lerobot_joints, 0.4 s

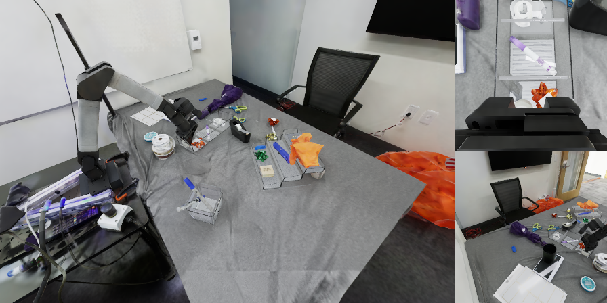R joints -1 119 70 -18 -7 -14, 414 1 22, 41 11 -91, 25 -97 -1, 16. Camera 192 -728 610, 39 62 -67, 81 -58 -6
{"j1.pos": -1.3, "j2.pos": 118.6, "j3.pos": 70.3, "j4.pos": -17.9, "j5.pos": -7.1, "j6.pos": -14.1, "grip.pos": 21}

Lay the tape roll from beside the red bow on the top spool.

{"j1.pos": -1.5, "j2.pos": 118.6, "j3.pos": 70.6, "j4.pos": -17.8, "j5.pos": -7.4, "j6.pos": -14.1, "grip.pos": 13}
